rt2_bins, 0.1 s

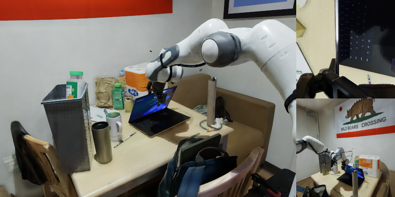R 837 -69 169, 38 7 -92, -92 -11 -39, 89. Camera -93 531 621, 80 -48 -36, -53 -85 -4

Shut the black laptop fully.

0 120 127 122 128 134 128 0
